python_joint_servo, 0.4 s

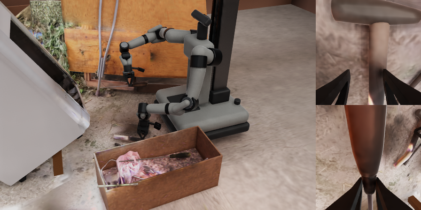R joints -6 75 -6 -112 -47 -72 -41, 348 -279 251, 2 35 -94, 10 93 35, 18. L joints -19 20 -48 -84 -108 -65 -43, 368 29 48, 6 -3 -100, 44 90 0, 43. Camera 832 1478 1323, -30 -77 -56, -93 36 0
right.servo_j([-0.113, 1.307, -0.109, -1.954, -0.826, -1.255, -0.718])
right.gripper.move(0.018)
left.servo_j([-0.337, 0.347, -0.833, -1.467, -1.892, -1.139, -0.753])
left.gripper.move(0.043)

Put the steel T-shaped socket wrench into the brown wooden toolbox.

right.gripper.move(0.000)
left.servo_j([-0.434, 0.510, -0.837, -1.619, -2.009, -1.251, -0.503])
left.gripper.move(0.044)
